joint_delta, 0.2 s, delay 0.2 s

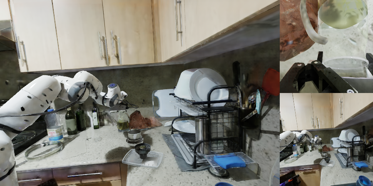R joints 8 49 23 -76 -4 161 -21, 806 388 180, 50 44 -75, -65 76 1, 73. Camera 83 -651 481, 68 73 -11, 72 -69 -7

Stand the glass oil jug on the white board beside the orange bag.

R483501514478499548487460
